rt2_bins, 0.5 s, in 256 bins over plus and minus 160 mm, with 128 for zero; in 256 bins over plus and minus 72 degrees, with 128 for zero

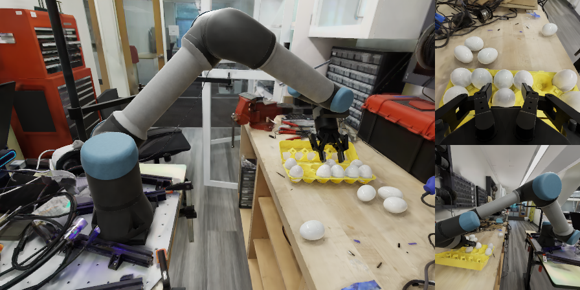R 655 212 72, -2 -73 -68, -100 2 2, 53. Camera 223 -465 455, 4 90 -44, 100 -4 2

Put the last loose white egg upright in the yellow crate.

0 76 58 161 180 127 95 58
